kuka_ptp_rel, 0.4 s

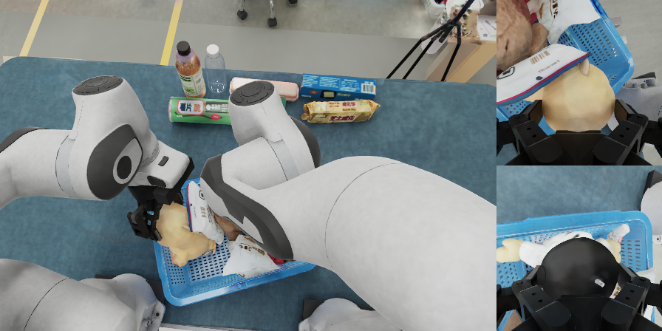R joints 14 -10 22 -155 4 124 61, 250 -73 134, -29 -21 -93, -91 -24 34, 85. L joints -14 -37 1 -171 -16 113 55, 186 149 177, -40 -18 -90, -90 27 34, 85. Camera 69 -31 906, 33 4 -94, 11 -99 0

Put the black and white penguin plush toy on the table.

R: PTP_REL {A1 0.00, A2 0.13, A3 -0.05, A4 -0.01, A5 -0.10, A6 0.15, A7 0.02}
L: PTP_REL {A1 -0.19, A2 -0.03, A3 0.00, A4 -0.12, A5 -0.07, A6 0.14, A7 0.07}
